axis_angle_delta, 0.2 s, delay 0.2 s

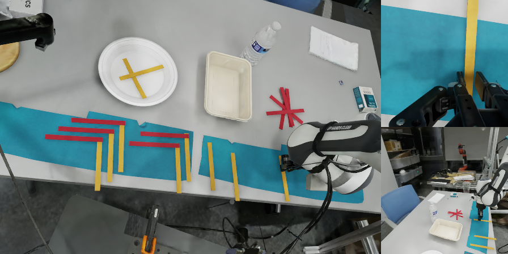R 481 -237 24, 0 0 -100, -33 94 0, 21. Camera 53 246 865, 45 -17 -88, 27 -91 31

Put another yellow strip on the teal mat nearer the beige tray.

position: 0.5 2.8 9.3; rotation: 0.03 0.05 -1.00 9.0; gripper: 2.7
